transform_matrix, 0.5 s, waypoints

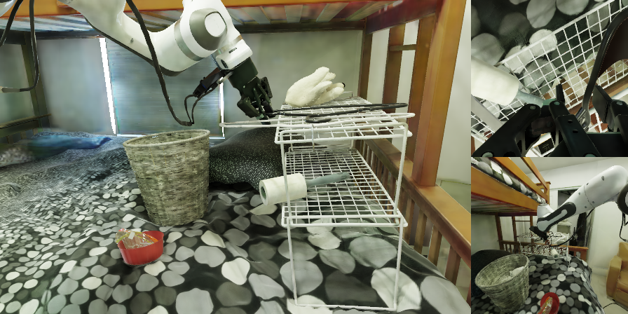R 806 166 345, 48 -20 -86, 84 37 38, 36. Camera 227 -480 506, 56 77 -30, 81 -59 -2
matrix: -0.244 0.845 0.476 0.806 0.906 0.374 -0.199 0.166 -0.346 0.382 -0.857 0.345; gripper: 0.036

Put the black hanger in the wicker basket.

matrix: -0.258 0.837 0.482 0.811 0.909 0.379 -0.171 0.171 -0.326 0.394 -0.859 0.344; gripper: 0.000
